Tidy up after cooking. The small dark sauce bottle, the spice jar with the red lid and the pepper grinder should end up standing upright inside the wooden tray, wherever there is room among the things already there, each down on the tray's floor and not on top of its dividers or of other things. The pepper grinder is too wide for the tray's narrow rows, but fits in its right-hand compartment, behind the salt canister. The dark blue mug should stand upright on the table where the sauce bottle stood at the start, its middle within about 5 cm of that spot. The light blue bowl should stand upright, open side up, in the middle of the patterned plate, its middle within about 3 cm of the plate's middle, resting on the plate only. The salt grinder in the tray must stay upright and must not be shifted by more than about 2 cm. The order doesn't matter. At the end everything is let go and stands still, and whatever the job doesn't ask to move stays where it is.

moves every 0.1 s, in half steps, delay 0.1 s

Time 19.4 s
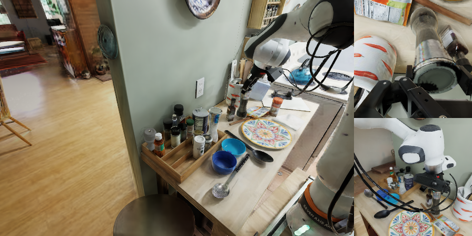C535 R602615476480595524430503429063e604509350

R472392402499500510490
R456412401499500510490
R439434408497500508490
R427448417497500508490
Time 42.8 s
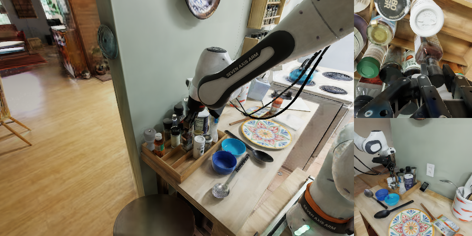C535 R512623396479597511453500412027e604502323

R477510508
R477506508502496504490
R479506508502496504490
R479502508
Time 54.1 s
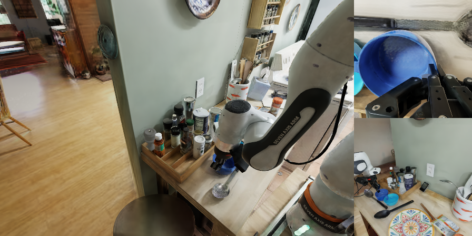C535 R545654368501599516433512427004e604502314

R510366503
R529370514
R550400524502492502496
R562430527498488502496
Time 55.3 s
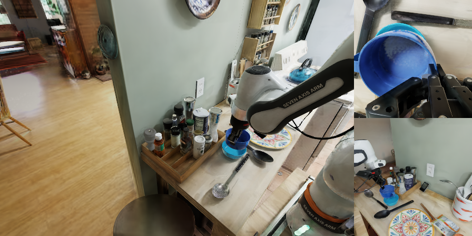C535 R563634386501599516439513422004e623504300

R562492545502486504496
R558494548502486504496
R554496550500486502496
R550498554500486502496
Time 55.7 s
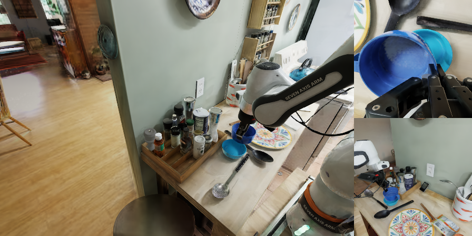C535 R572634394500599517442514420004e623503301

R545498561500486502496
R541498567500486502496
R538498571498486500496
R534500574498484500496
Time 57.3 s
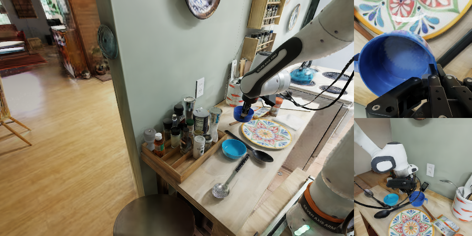C535 R587636437497598517459515410004e609503334

R462494581496486504496
R462494579496486504496
R462498579496484504496
R460502577494482504496
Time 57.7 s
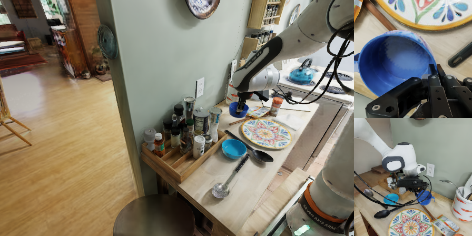C535 R585637450497598518464516408004e602507343

R461516569494486504496
R461528563494490506496
R469542539496494506496
R475548520496494506496
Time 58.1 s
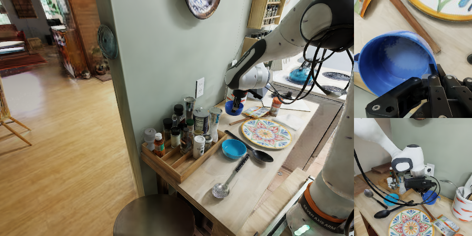C535 R583641459497599517468515406004e596512352

R479534508498496506496
R478524506501496508496
R478514506501496508496
R478506506503496508496
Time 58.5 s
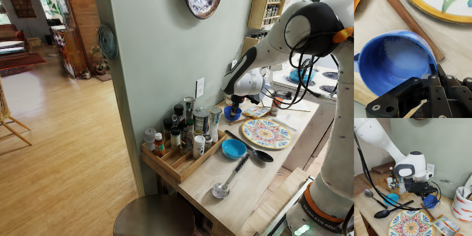C535 R583651460498599514469513406004e592516358

R478502506503496508496
R478500506503498508496
R480502502503498508496
R482502499501498508496
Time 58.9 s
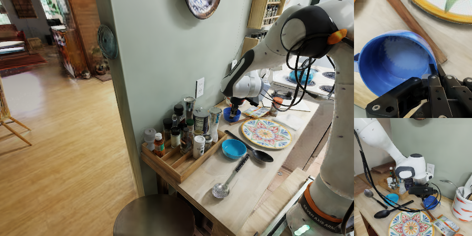C535 R583653461497599515469514406004e592517360

R482508497501498508496
R484514495498498506496
R483516493498496506496
R483514491498496506496
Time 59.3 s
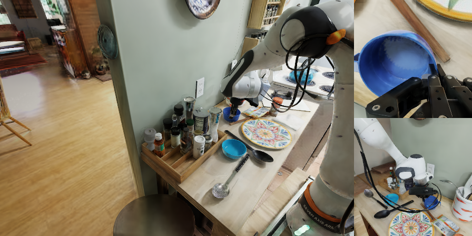C535 R582654461497599516469514406005e592518361

R482504495500496506496
R482502495498498506496
R482502495
R482502495
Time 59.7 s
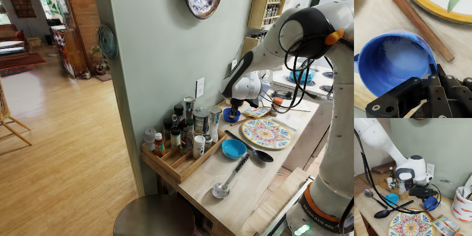C535 R583655461496599516469514406005e592518361

R482502495
R482502495
R482502495
R482502495
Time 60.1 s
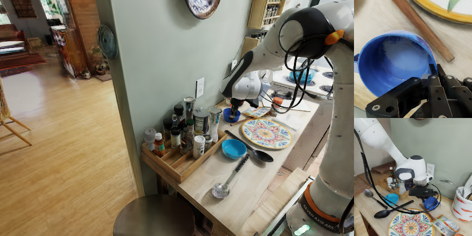C535 R583655461496599516469514406005e592518361

R482502495
R482502495
R481502493
R481502493
R481502493498498504532
R481500493498498504532
R482500495500498502530
R490490501500498502519
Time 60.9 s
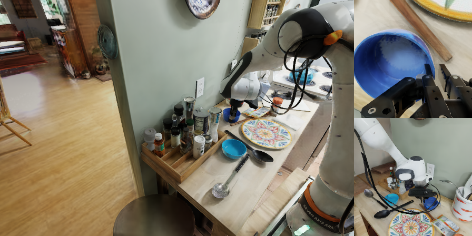C535 R581657460495599515469512406022e591519362

R498456506502498502510
R502430506
R504392496
R505362484
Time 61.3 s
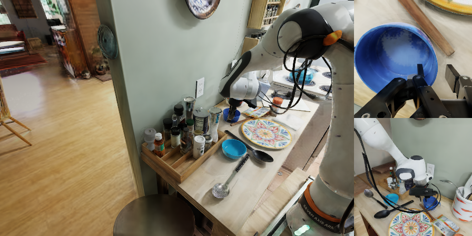C535 R580654462494599516470513406036e592518361

R504340468
R503330456
R499338434
R498348418
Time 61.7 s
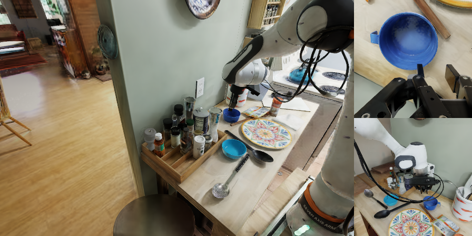C535 R579634462493598517472514405036e597511351

R496382402498506498506
R496410396498508498506
R495442390500518496505
R493462390500526494500
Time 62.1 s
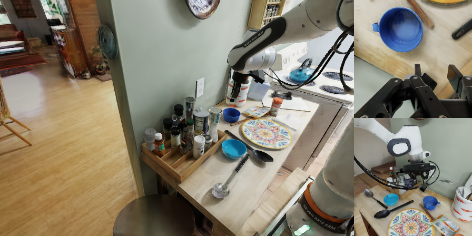C535 R576617454493598517470514406043e605505338

R489480388502530494500
R487490389504530494500
R489500390504528494500
R492508394506526496500
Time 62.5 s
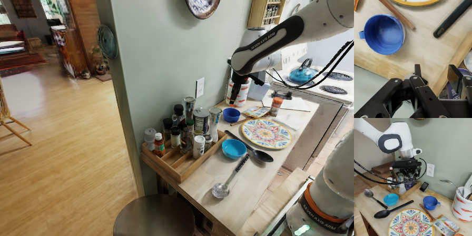C535 R572615442497598518459515410043e611502328

R492514400506524496500
R495520404508522495500
R495522410508522495500
R495524412510520497500
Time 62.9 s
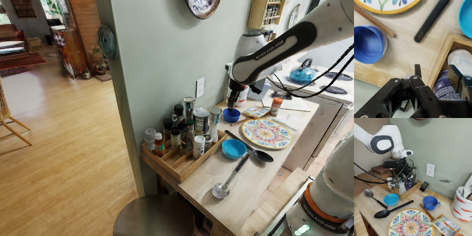C535 R568618429501598518450516415043e614501322

R497524414510520497500
R497524416510520497500
R497524416510522495500
R498524418510522495500
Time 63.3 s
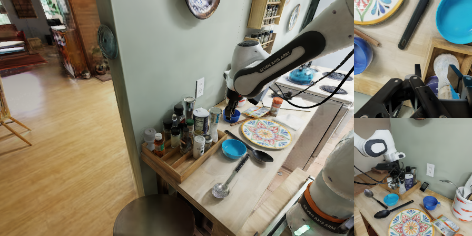C535 R565623418504598518443518420043e615501317

R498524420512524495500
R498526422512526495500
R498528424514530495500
R498528424514532495500
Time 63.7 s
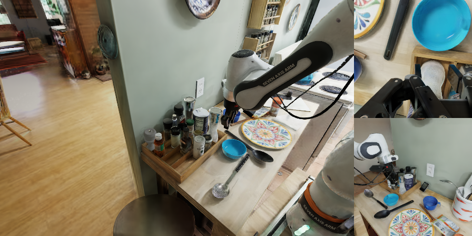C535 R561627407508598519435520427043e615501313

R500530428512526495500
R503530434512518495500
R509520455510512497500
R511518463510508497500
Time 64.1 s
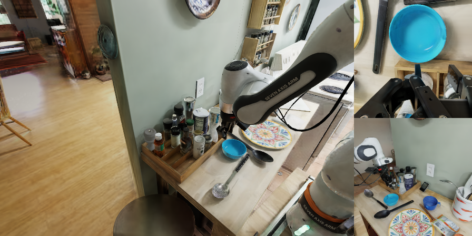C535 R558633396513597520427523435043e613501311

R512516469510506499500
R510518469510504499500
R510518471508502499500
R512512479508502499500
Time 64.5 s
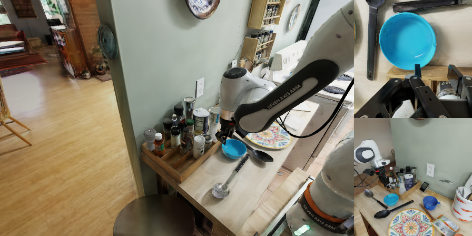C535 R556636391513597520426523437043e612501310

R513510485508502499500
R513512489508502499500
R513514491508500497500
R513518491506500498500
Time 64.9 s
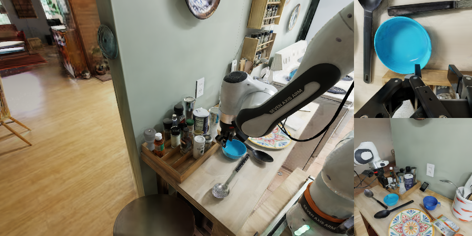C535 R556638389513597521426523437043e612501310

R511520491506502498500
R512518495
R512514497506502498500
R514510499
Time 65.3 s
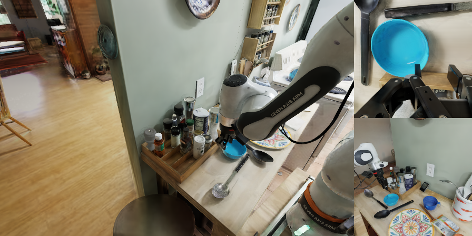C535 R556640388513597521426524437043e611501311

R514506501
R514504501
R514504501
R512504499
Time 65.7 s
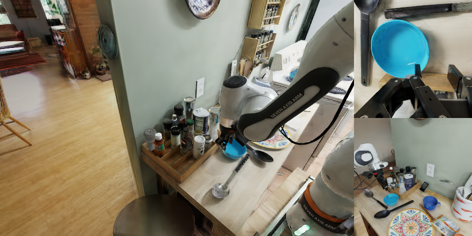C535 R557641388514597522426525437043e611501311

R508502497
R504498500
hold
R500496502
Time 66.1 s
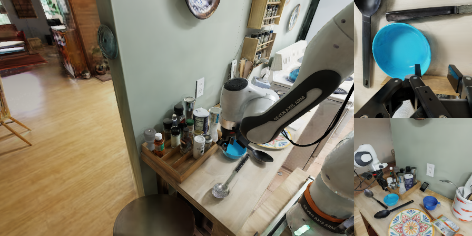C535 R558641388514596523426526438043e611501311

R500496502
R500496500
R500496500
hold
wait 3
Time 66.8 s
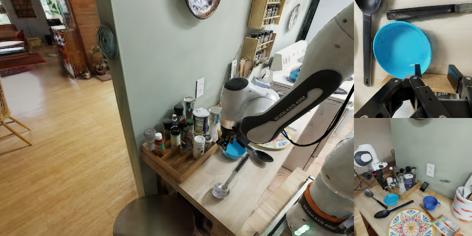C535 R558641388514596524426526438043e611501311

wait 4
R504520498
R508538495
R508558499
R506568502
R500568504
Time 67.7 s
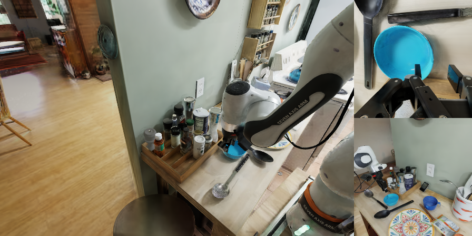C535 R560644387515596526426528438043e609501312

R496562506494502502500
R493554509494502502500
R491544511
R487538513
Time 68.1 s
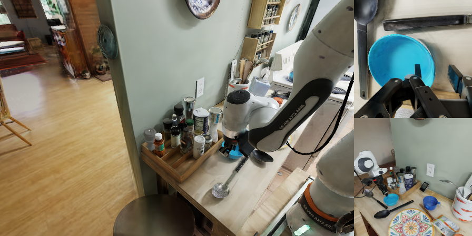C535 R562651387515596525426528439043e605502319

R485530513
R485530513
R487530511
R487532511
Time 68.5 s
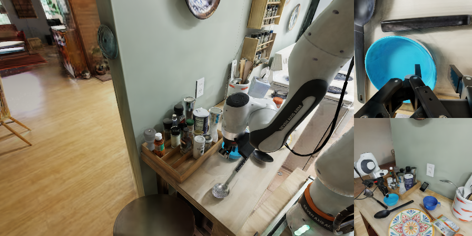C535 R562654388515596525426528439043e603502323

R487528509
R485522509
R485516509496500504460
R485512509498500504460
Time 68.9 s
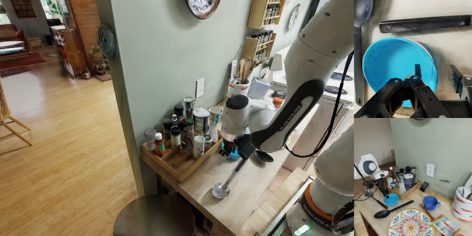C535 R562656389515596524426528439041e602503326

R487512507498500502461
R489512507498500502471
R488512505496500502482
R490510505496500502492
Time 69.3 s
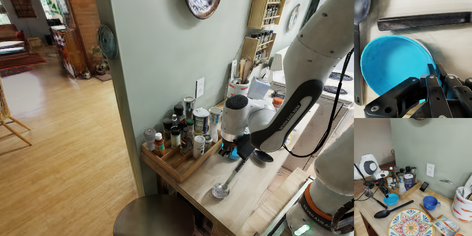C535 R561657389514596525426527439007e601503327

R494506500
R496508498
R498506496
R498506496
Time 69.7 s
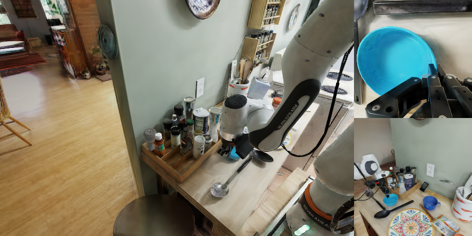C535 R560657390514596524426527439005e601503328

R498506496
R498506496
R500506496
R500506494
R500506494
R500506494
R500484496
R500462496
R506432502
R515404507
R539402515
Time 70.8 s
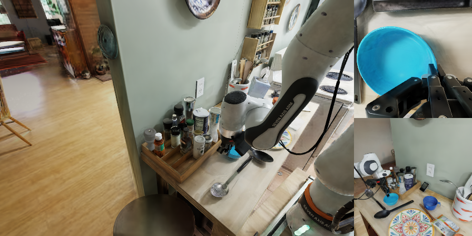C535 R559654391513597521425523439005e602503326

R558410520504498496496
R572434519504500498496
R579454516500504498496
R579468516
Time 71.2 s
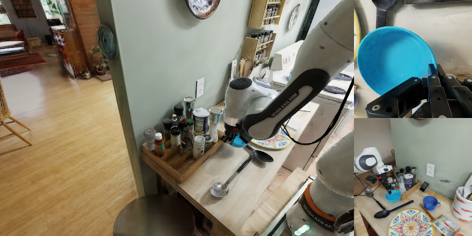C535 R565644398513596524425526439005e608501317

R582476520498506498496
R580480522
R580484524498504498496
R578484526500504498496
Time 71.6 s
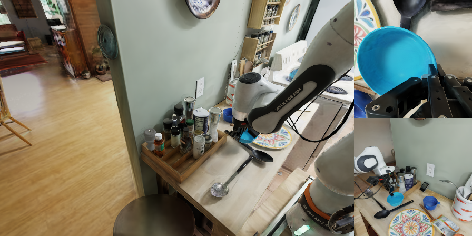C535 R575642403515596523423525442005e610501316

R574486528
R571486533502500500496
R569488535502500500496
R567490539
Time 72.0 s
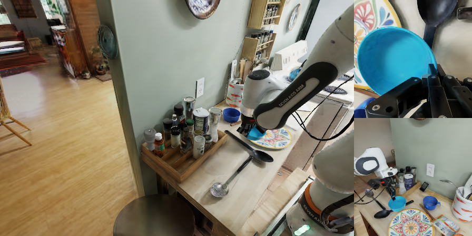C535 R586642408516596522421526445005e611501317

R565492541500500500496
R564496543500500500496
R564498543500502500496
R564500543
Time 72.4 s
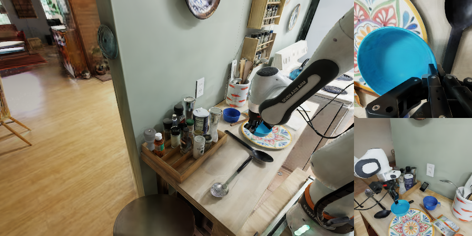C535 R596641414517596522419526447005e612501319

R564502543500502500496
R564504545500502502496
R564506545500502500496
R560516544
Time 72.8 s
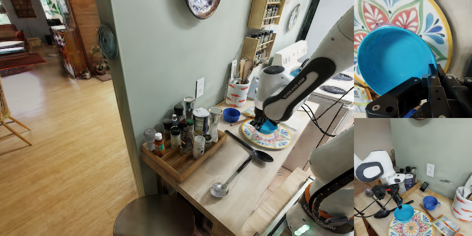C535 R606642420517596521418526450005e612502325

R555522540
R538518529
R524526520
R509528511
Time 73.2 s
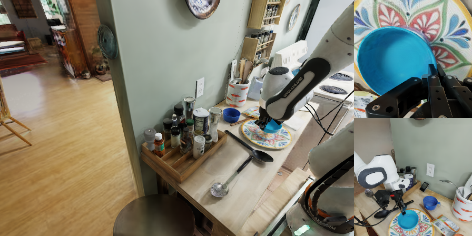C535 R614646425518596521417526451005e612503332

R503530508
R500526504
R500520504
R500514506
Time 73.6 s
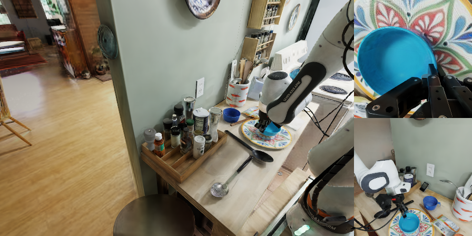C535 R615651426518596520418526449005e612504338

R500510506
R500504506
R500504504
R500504504
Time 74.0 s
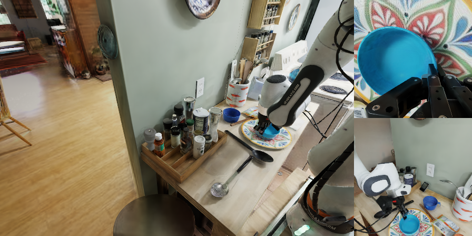C535 R615655426518596520418526449005e611506342

R500504504
hold
hold
hold
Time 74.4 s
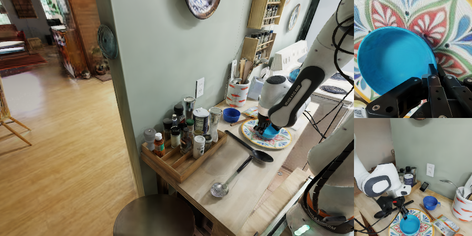C535 R615655427518596521418526449005e611506343

hold
hold
R500502496
R498502496
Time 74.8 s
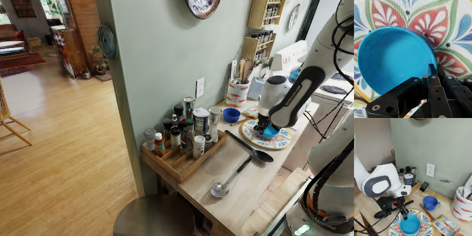C535 R615655427517596522418526449005e611506343

R498502496
R498502496
R498502496
R498502496
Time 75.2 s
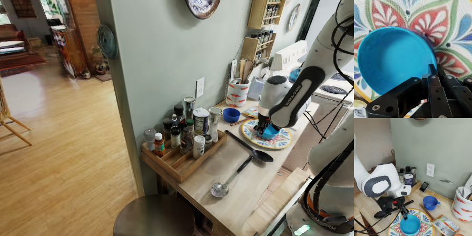C535 R615655427517596522418526449005e611506343

R498502496
R498502496
R498502496498500500532
R498500496498500500532
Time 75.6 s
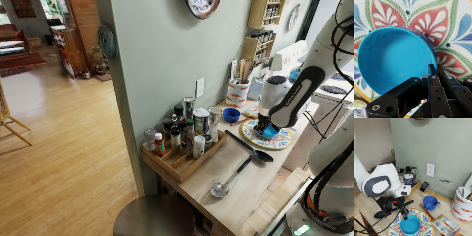C535 R615655427517596522418526449006e611506344

R500500496498500500530
R498490502500500502519
R496462502502500502510
R492438499
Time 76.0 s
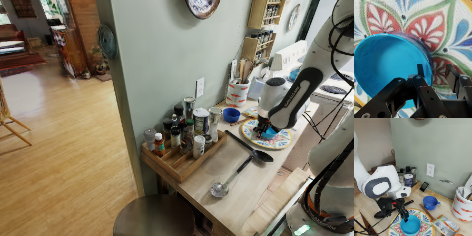C535 R615657426517596520418525449036e611506344

R496412502
R504392504
R519394515502498498540
R530408524502498500540
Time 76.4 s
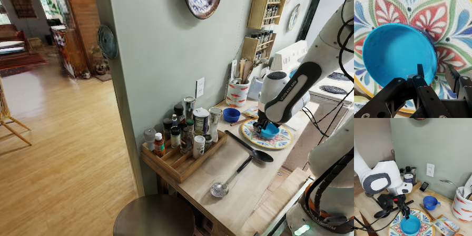C535 R615650428517596520417525450038e611505339

R539426535498500502540
R548440544494502504540
R550448554492504505530
R549454558490504507520
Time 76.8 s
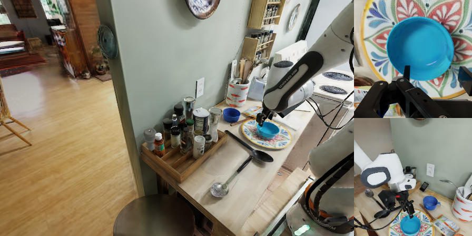C535 R620641433516597520416523451074e613503334

R547460563490502507510
R545466567490502507500
R547470569490502505500
R548472571490502505500
